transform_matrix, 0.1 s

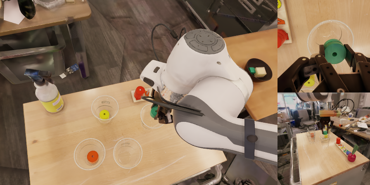R 590 -1 145, 0 0 -100, -84 54 0, 37. Camera 545 269 704, 21 -43 -87, -70 -69 17
matrix: -0.535 -0.845 -0.001 0.590 -0.845 0.535 0.004 -0.001 -0.003 0.003 -1.000 0.145; gripper: 0.037

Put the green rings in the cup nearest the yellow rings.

matrix: -0.532 -0.847 -0.001 0.590 -0.847 0.532 0.002 -0.001 -0.001 0.002 -1.000 0.122; gripper: 0.000
